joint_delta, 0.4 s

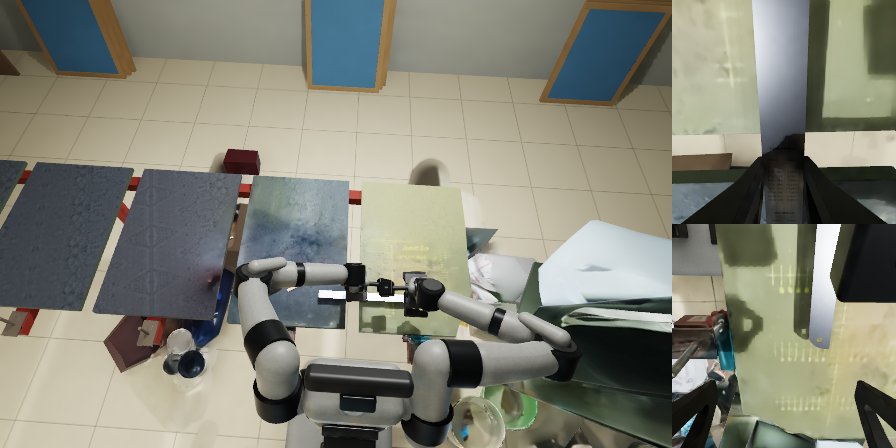R joints -54 74 -74 -142 -7 57 -57, 304 -183 136, 2 1 -100, 100 0 2, 89. L joints -60 20 -85 -100 30 62 -25, 346 -23 38, 0 -9 -100, -100 1 0, 24. Camera -100 44 1296, 49 1 -87, 5 -100 1

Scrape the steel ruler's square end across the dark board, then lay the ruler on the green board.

L491415519626454462428494
